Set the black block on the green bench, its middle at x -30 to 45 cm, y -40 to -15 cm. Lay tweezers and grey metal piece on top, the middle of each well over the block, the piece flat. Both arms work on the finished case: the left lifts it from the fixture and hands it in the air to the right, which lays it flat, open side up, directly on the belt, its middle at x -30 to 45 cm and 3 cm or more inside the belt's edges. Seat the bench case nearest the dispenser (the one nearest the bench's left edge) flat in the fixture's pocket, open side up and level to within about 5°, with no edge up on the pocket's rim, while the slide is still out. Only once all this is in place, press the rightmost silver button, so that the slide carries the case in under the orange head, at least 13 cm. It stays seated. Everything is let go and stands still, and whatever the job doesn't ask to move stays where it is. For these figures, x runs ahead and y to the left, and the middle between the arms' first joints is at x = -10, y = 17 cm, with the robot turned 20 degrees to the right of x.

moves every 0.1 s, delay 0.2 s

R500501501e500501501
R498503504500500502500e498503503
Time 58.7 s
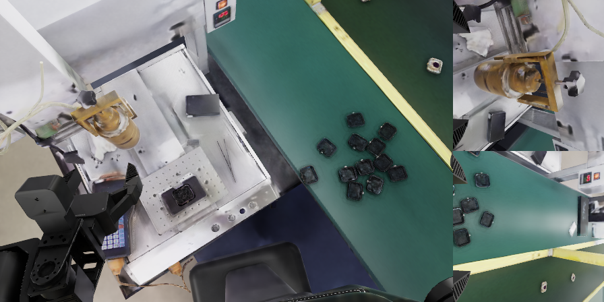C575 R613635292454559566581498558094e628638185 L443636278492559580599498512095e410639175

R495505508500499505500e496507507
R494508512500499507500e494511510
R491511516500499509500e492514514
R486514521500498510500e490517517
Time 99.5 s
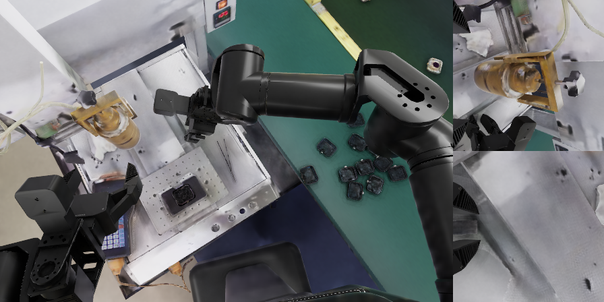C575 R474694313463593502505500600031e565604287 L443636278492559580599498512095e410639175

R500503499
R500503499
R500504499
R500503500
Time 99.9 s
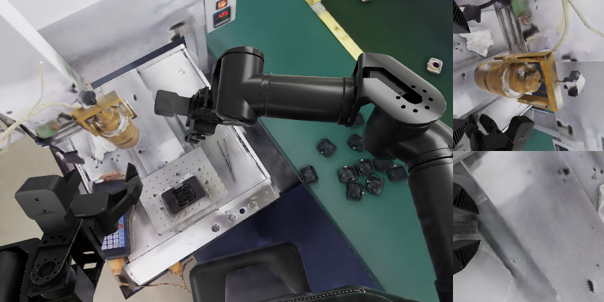C575 R474695312463593502505500600031e566606286 L443636278492559580599498512095e410639175

R500504500
R500505500
R500500500
R500500500
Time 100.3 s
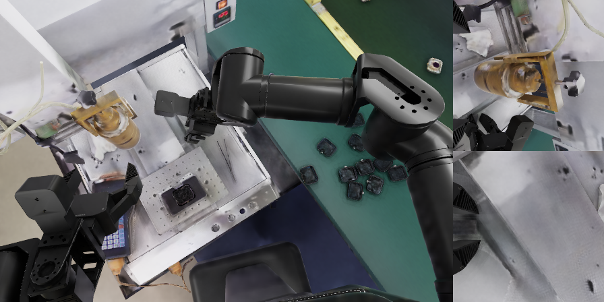C575 R474696313463593502505500600032e565606286 L443636278492559580599498512095e410639175

hold
hold
hold
hold
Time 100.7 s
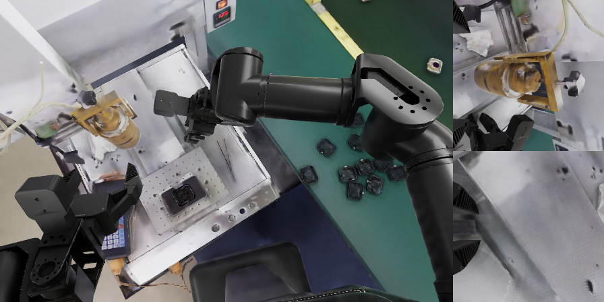C575 R473696313463593502505500600032e565606286 L443636278492559580599498512095e410639175

R502500500500500500468
R503499499500500500468
R503500500501500500478
R501500499501500500483
R500500499500500500483
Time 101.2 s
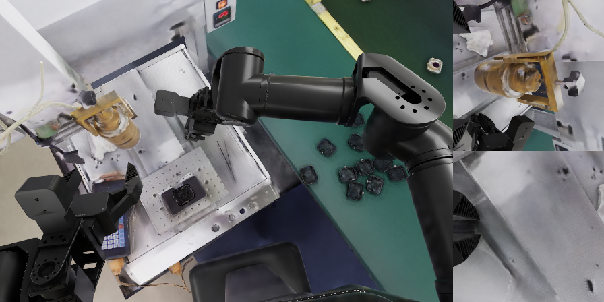C575 R474695313463593502505500600017e566606286 L443636278492559580599498512095e410639175

R500500499499500500483
R500485499
R500470500
R498460502
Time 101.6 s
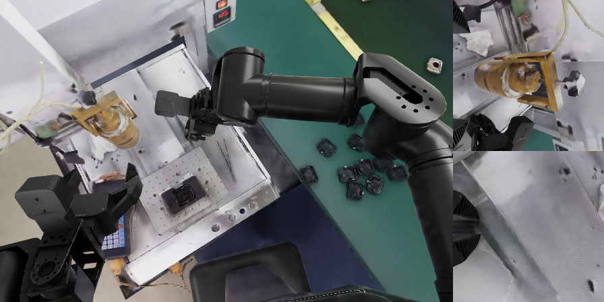C575 R475695312463593502505500600017e566605287 L443636278492559580599498512095e410639175

R498461502
R506468504
R514474508
R511487506
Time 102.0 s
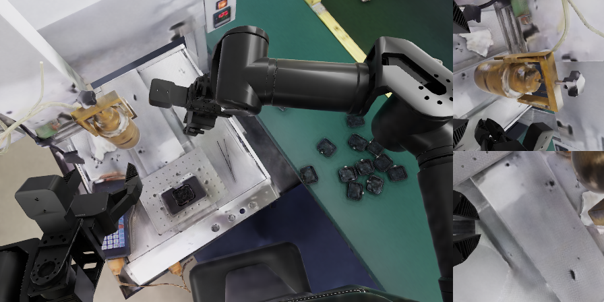C575 R475681312463593502505500600017e568599288 L443636278492559580599498512095e410639175

R502495501
R499499498
hold
hold
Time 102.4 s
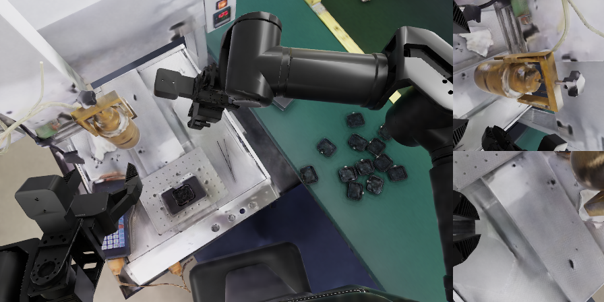C575 R478676314463593502505500600017e572595289 L443636278492559580599498512095e410639175

hold
R506499504500502501490e507500501
R524500518500509501490e523500502
R550501537500519501490e542500502
R572501547500525501490e558501498
R586501547500529501490e566501493
R591500539500529500490e566499487
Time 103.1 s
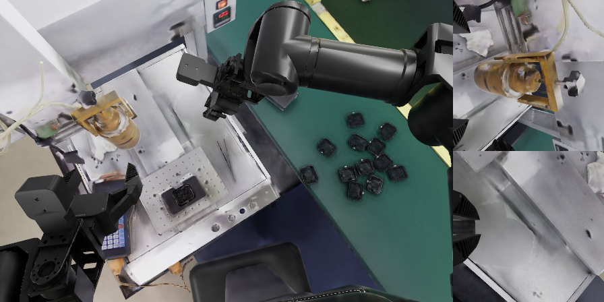C575 R488676321462592507519500598017e580595289 L443636278492559580599498512095e410639175

R587499529500527499490e559498483
R572498518499522499490e546499483
R545499509499513499490e528500488
R518500503500505499490e511500495
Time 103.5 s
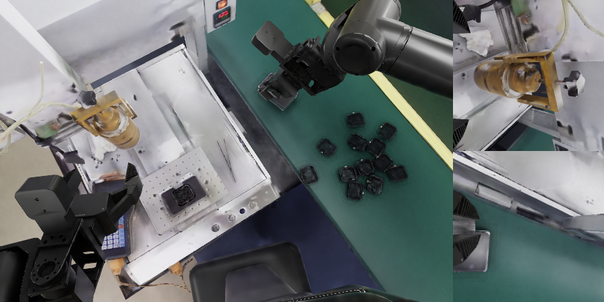C575 R529676337470592523560500580017e607595283 L443636278492559580599498512095e410639175

R502500499
hold
hold
hold
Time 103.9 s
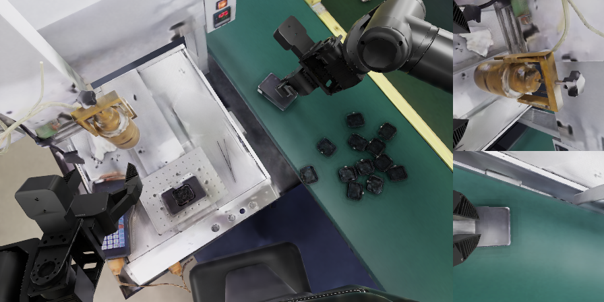C575 R537675338472593525566500575017e613595280 L443636278492559580599498512095e410639175

R500502500
R500504500
R500505499
R500505499
R499505499
R499504499
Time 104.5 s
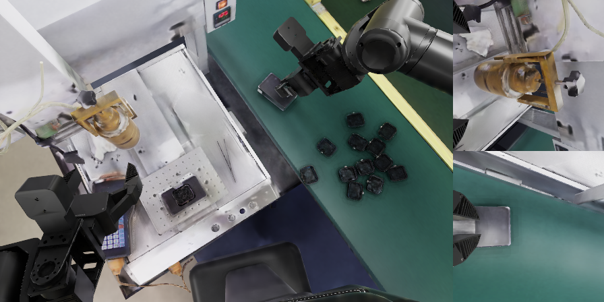C575 R537676338472593525566500575017e613595280 L443636278492559580599498512095e410639175

R500503500
R500503501
R500504500
R501505500
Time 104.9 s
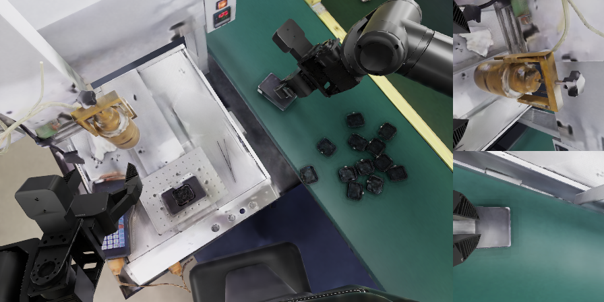C575 R536677338472593525566499575017e613596280 L443636278492559580599498512095e410639175

R501504500
R501504500
R501504500
R501504500
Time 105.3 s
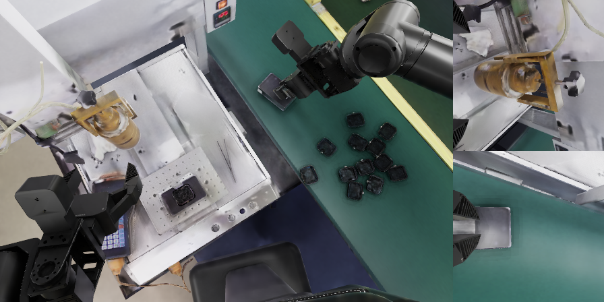C575 R536678338472593525566499575017e613596280 L443636278492559580599498512095e410639175

R500504500
R500503500
R501502500
hold
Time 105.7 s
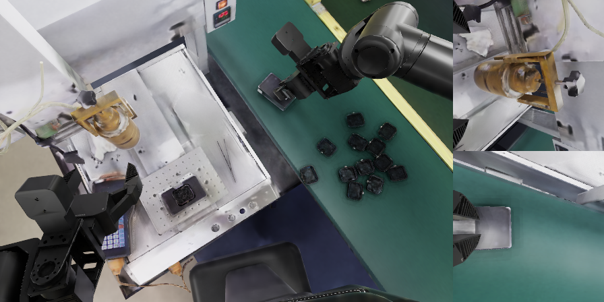C575 R536679338472593525566500575017e613596280 L443636278492559580599498512095e410639175

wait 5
R500501500500500500520
R500500500500500500520
R500500500500500500516
R500500500500500500507
hold
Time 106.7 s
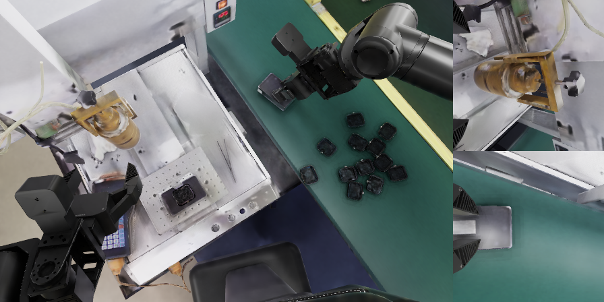C575 R537680338472593525566500575032e613597280 L443636278492559580599498512095e410639175

hold
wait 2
R500490500
R500480500
R490470495
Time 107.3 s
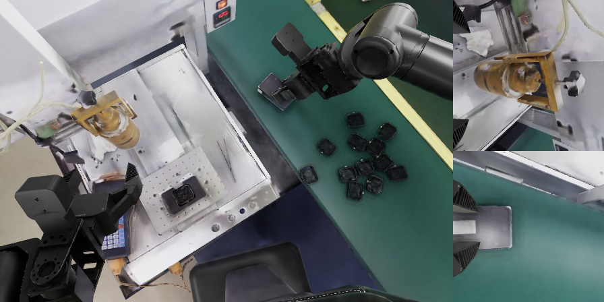C575 R537680338473593524566500575036e613596280 L443636278492559580599498512095e410639175

R480468485
R475468480
R476468481
R485481489
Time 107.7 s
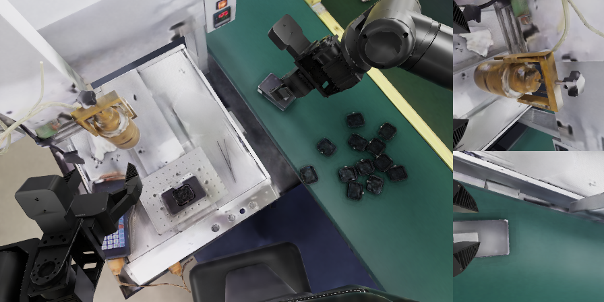C575 R532669334473593524567500574036e612593281 L443636278492559580599498512095e410639175

R494493497
hold
hold
R495501499e498501501
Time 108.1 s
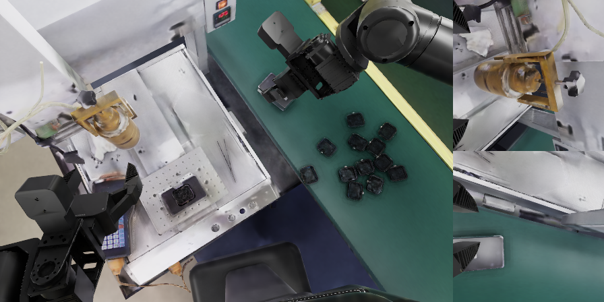C575 R527663330472593525567500575036e610591282 L443636278492559580599498512095e410639175

R483505496499502502500e491504504
R467512491497506503500e483510507
R459521485496510502500e474515509
R455527479494512501500e468518509
R458533474491515498500e464521507
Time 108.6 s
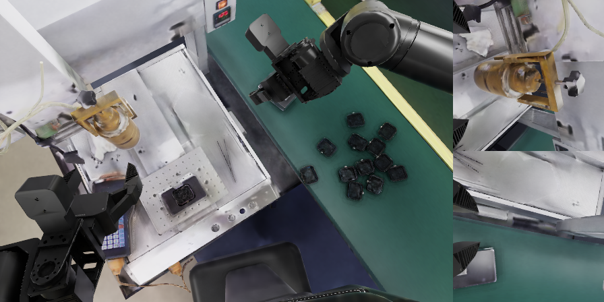C575 R520664329471592525570502572036e607592283 L443636278492559580599498512095e410639175

R464536469490517495500e461523505
R473537464489517492500e462523502
R483535461489515489500e465521500
R491530463490513488500e469519498
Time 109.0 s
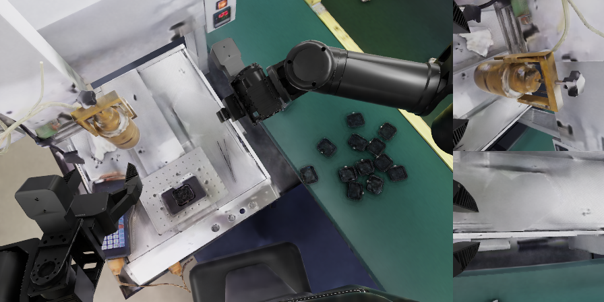C575 R501678318480596519586508551036e591601287 L443636278492559580599498512095e410639175

R496523469492510490500e477515497
R498514480495506494500e486509498
R499506492498502497500e494504499
hold
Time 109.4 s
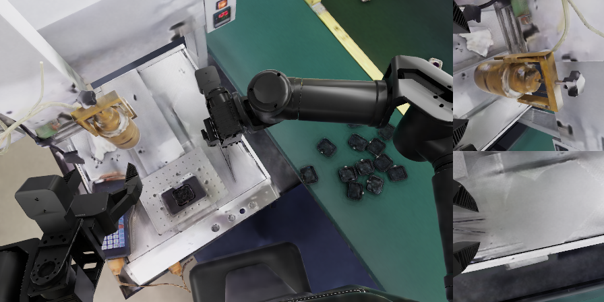C575 R497689305496600508594501534036e580608287 L443636278492559580599498512095e410639175

hold
hold
hold
R500501500
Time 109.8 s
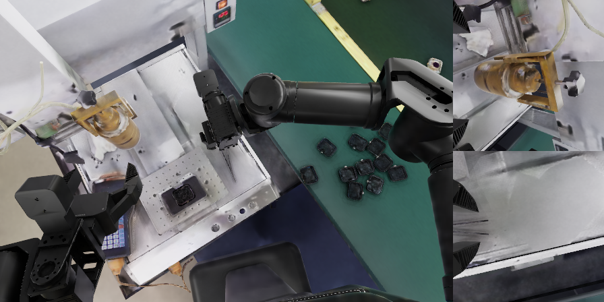C575 R497690304498600507594499533036e578609287 L443636278492559580599498512095e410639175

R500502501
R499502501
R499502501500501500500
R499503501e498492502
R500503502e498491502
R501501504
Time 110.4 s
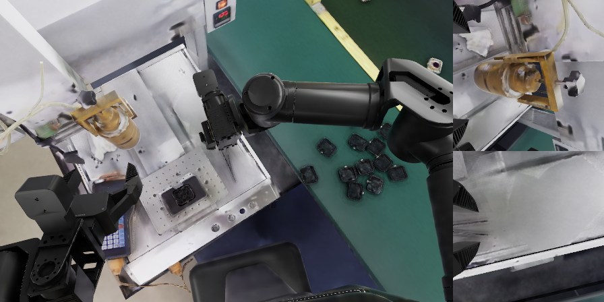C575 R497690304498600506595500533036e578609287 L443636278492559580599498512095e410639175

R500502503
R499502502
R499503501500501501500
R500503501
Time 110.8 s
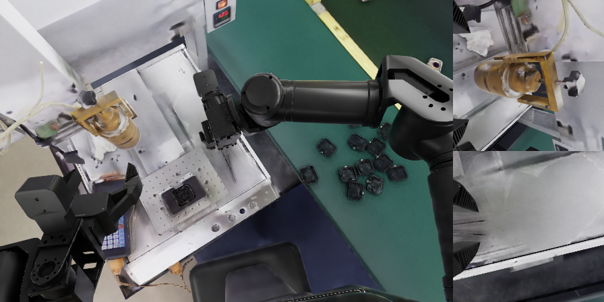C575 R497691304498600507595499532036e577607287 L443636278492559580599498512095e410639175

R501503500e499496501
R500503500e498495501
R500502501
R499502501
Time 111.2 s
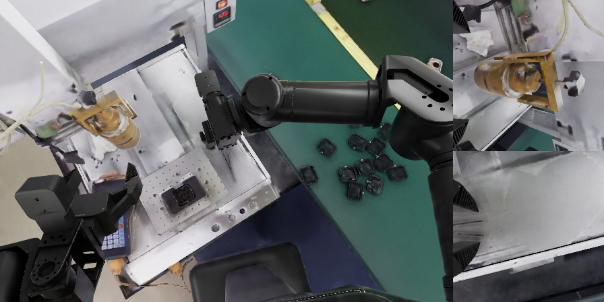C575 R497693305498600506595500531036e577607287 L443636278492559580599498512095e410639175

R500502502
R500503501
R500503500
R500503500
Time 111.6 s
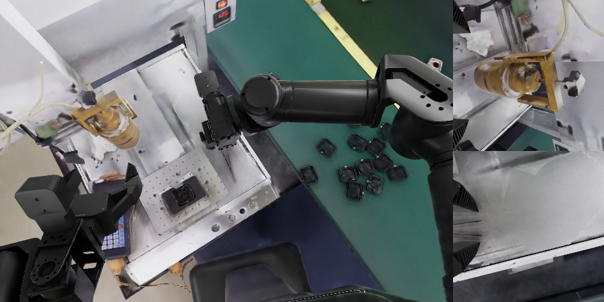C575 R496693305498600506595500531036e577606287 L443636278492559580599498512095e410639175

R500503500
R500504500
R500504500
R501504500
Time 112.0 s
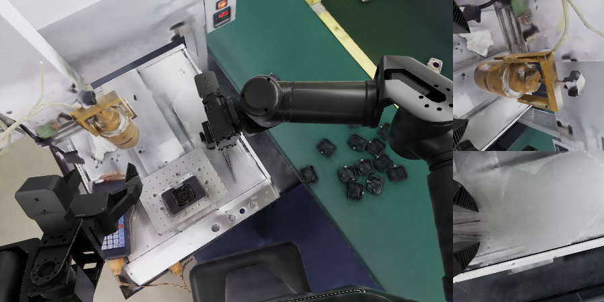C575 R496694305498600507595500531036e576607287 L443636278492559580599498512095e410639175

R501504500
R500504500
R500503500
R500503500
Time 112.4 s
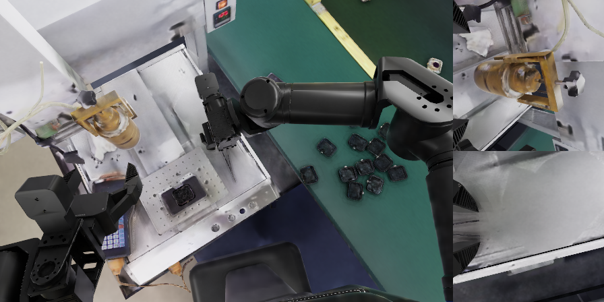C575 R497695305498600507595500531036e576607287 L443636278492559580599498512095e410639175

R500503500
R500504500
R500504500
R501504500
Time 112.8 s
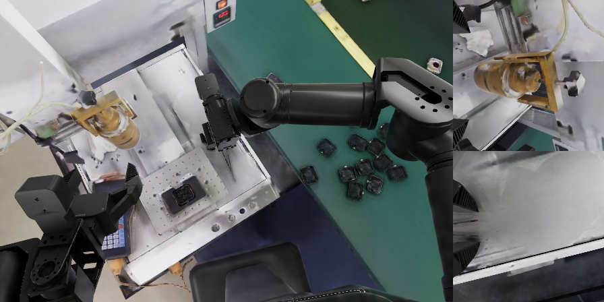C575 R496696305498600507595500531036e576608287 L443636278492559580599498512095e410639175

R500500500
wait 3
R501499500500500500464
R501497500500500499464
R502499501500500499473
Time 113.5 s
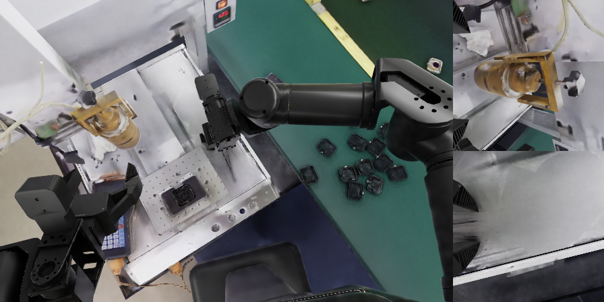C575 R496696305497600506595501531031e576608287 L443636278492559580599498512095e410639175

R501500501500500500492
hold
hold
R501490501
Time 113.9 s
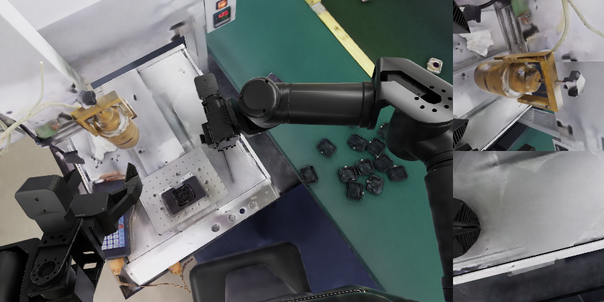C575 R496696305498600506595500532003e576607287 L443636278492559580599498512095e410639175

R501480501
R506471511
R513469521
R517468527
R517468527
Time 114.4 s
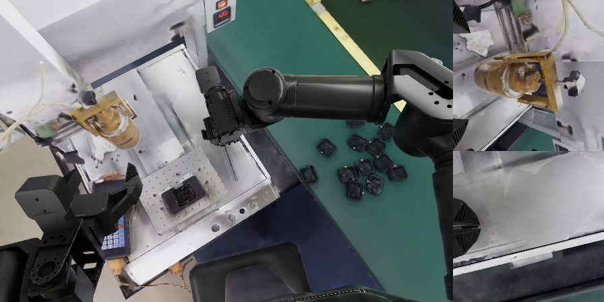C575 R499688306498600506595500532003e578604288 L443636278492559580599498512095e410639175

R509481517
R502493507
hold
hold
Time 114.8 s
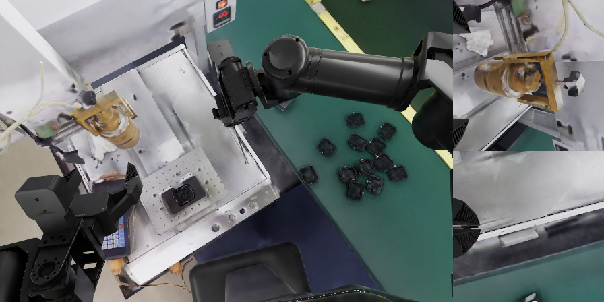C575 R504679314498600506595500531003e583598288 L443636278492559580599498512095e410639175

R504499510501505500497e502500500
R515496538501517500498e506502500
R534494570501532500497e510504499
R555494587501543501497e514505499
R568496581500544501498e516505498
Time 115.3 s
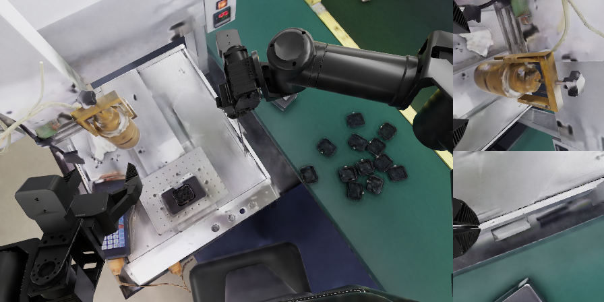C575 R509678324499600507599500515003e584599288 L443636278492559580599498512095e410639175

R567498563499538500497e512504498
R546499537499525500497e507503499
R520500515499510500498e503501499
R503500503
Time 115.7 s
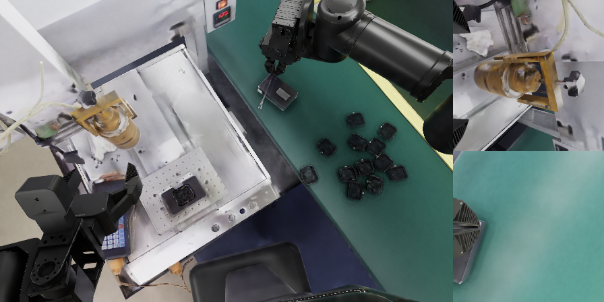C575 R535676352503600507592500461003e589600287 L443636278492559580599498512095e410639175

hold
hold
hold
hold
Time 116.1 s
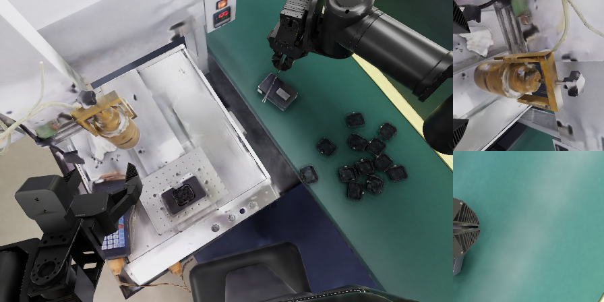C575 R537676354503600506590500456003e589600287 L443636278492559580599498512095e410639175

R500502500
R500503500
R500504501
R500505501
R500505501
R501505500e500508499
R500503500e501509498
R499503499
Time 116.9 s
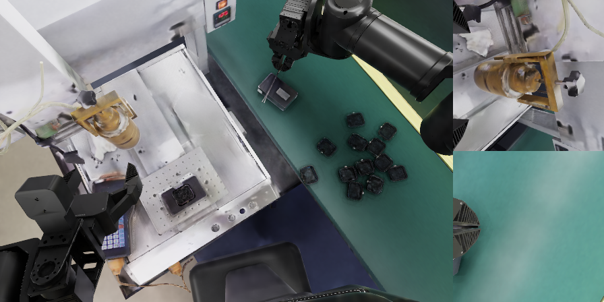C575 R538678355503600506590499456003e588601287 L443636278492559580599498512095e410639175

R499503500
R500504500
R500503500
R500503500
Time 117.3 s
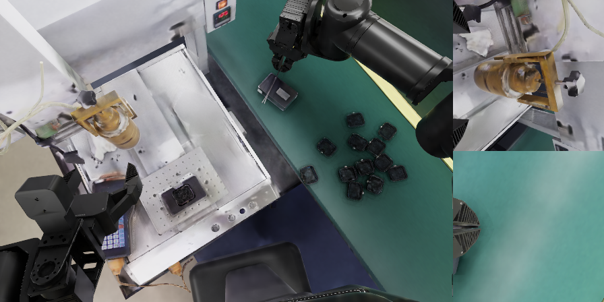C575 R538679355503600506590499456003e588603287 L443636278492559580599498512095e410639175

R500504500
R500504500
R500504500
R500504500
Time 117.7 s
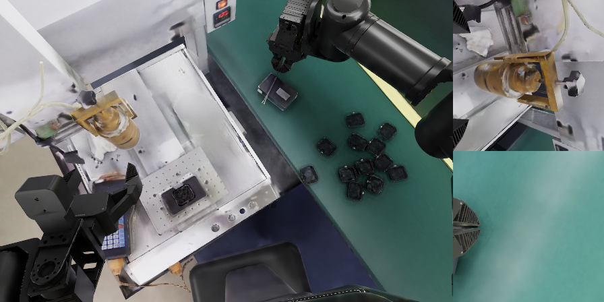C575 R538680355503600506590500456003e588604287 L443636278492559580599498512095e410639175

R500503500
hold
hold
hold
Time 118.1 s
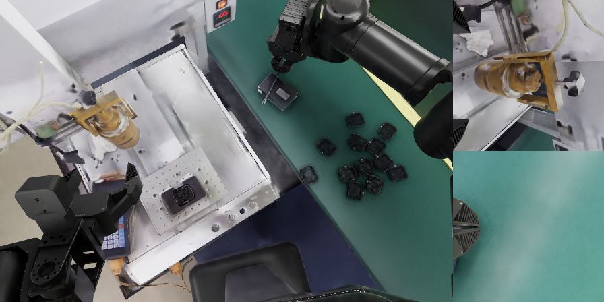C575 R538681355503600506590500456003e588604287 L443636278492559580599498512095e410639175

R500501500501500500540
R500501500500500500540
R500500500500500500540
R500500500500500500529
R500500500500500500517
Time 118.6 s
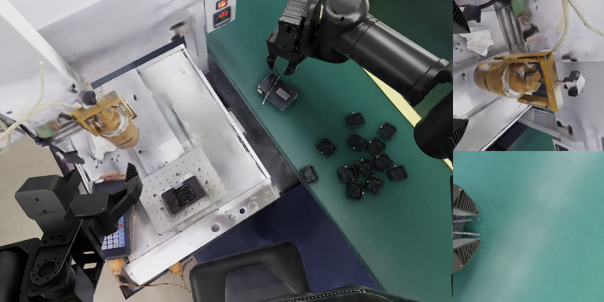C575 R538681355503600506590500456034e588604287 L443636278492559580599498512095e410639175

R500500500500500500509
hold
hold
hold
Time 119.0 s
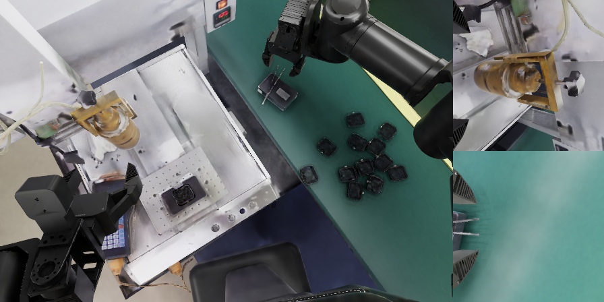C575 R537681355503600506590500456057e588604287 L443636278492559580599498512095e410639175

hold
R500490500
R500480500
R493471492
R487470482
R483471477
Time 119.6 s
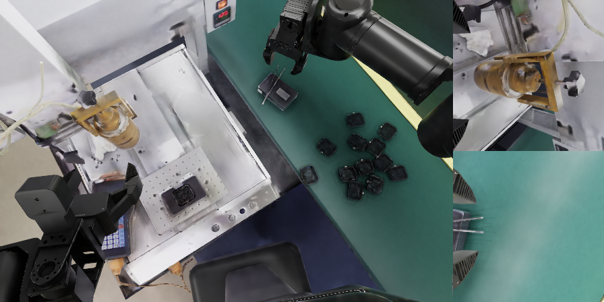C575 R538676354504600506590499456057e589603287 L443636278492559580599498512095e410639175

R483471477
R489481487
R495492496
hold
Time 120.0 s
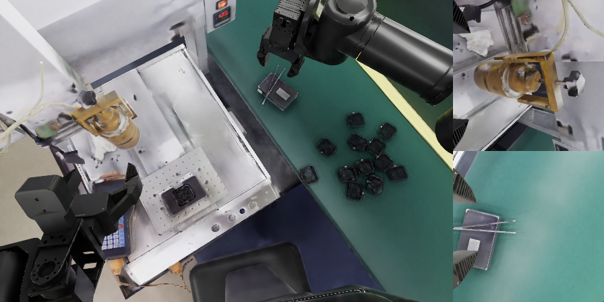C575 R532666346503600506590499456057e594600286 L443636278492559580599498512095e410639175

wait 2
L500501500e500500499
L501503501500501499500e500498495
L502506502501502498500e500497489
L501509502501502498500e500495484
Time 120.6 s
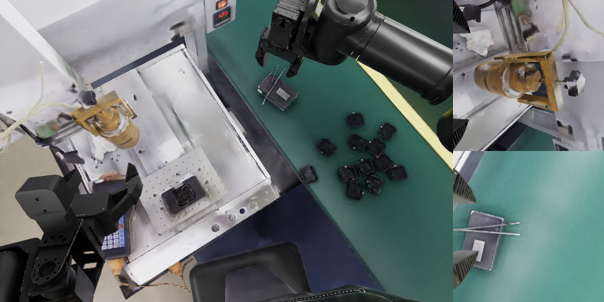C575 R531665345503600506590500456057e594599286 L443636279492559581599498512095e410639175

L503512501501503498500e500493481
L504513501501505499500e500490478
L505514500501506499500e500488477
L506513499502507499500e500487476
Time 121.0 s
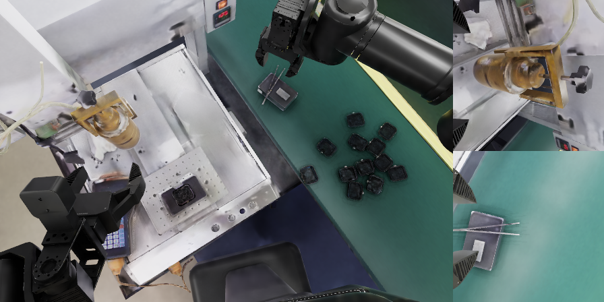C575 R531664345503600506590500456057e594599286 L445640280498557582600494506095e410636168

L508513497501509500500e500485476
L509513495501510501500e499484479
L510512494501511502500e499484481
L512512492500511502500e499484484
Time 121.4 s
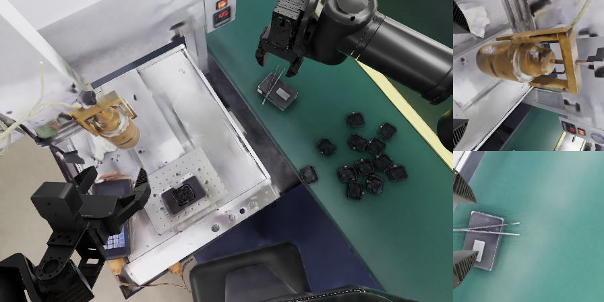C575 R531664345503600506590500456057e594599286 L448644280509554583600493493095e409631159

L511510492500510502500e498485487
L510509492499509502500e498487490
L508507493499508501500e499491493
L505503496500505501500e500494496
